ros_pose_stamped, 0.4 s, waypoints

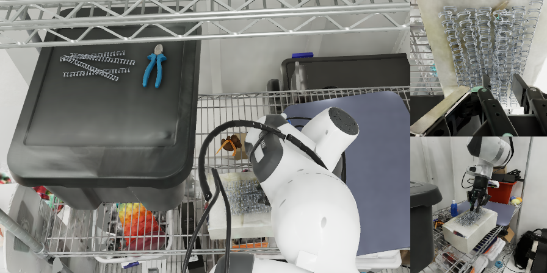R 619 -75 144, -2 39 -92, -100 -5 0, 32. Camera 149 -4 1150, 54 7 -84, 4 -100 -6
pose: {position: {x: 0.6187, y: -0.0748, z: 0.1444}, orientation: {x: -0.711, y: 0.674, z: 0.146, w: 0.138}}
gripper: {position: 0.0321}

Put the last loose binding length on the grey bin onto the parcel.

pose: {position: {x: 0.5866, y: -0.1222, z: 0.2584}, orientation: {x: -0.711, y: 0.675, z: 0.145, w: 0.136}}
